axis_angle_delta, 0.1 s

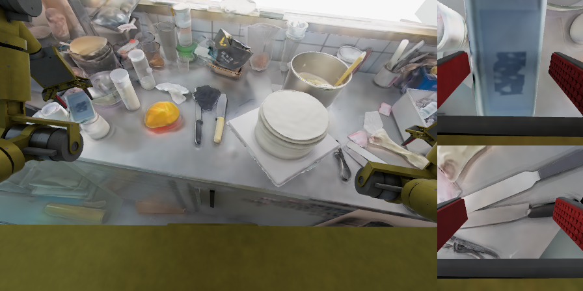R 357 -655 149, 9 -24 -97, -93 -38 1, 83. L 561 497 151, 12 8 -99, 52 -85 0, 80. Base. Head 0 57. Camera 60 0 657, 54 -2 -84, 0 -100 3

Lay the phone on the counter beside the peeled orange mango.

left position: -0.1 0.0 -0.2; rotation: 0.12 0.96 0.24 0.1; gripper: 8.3
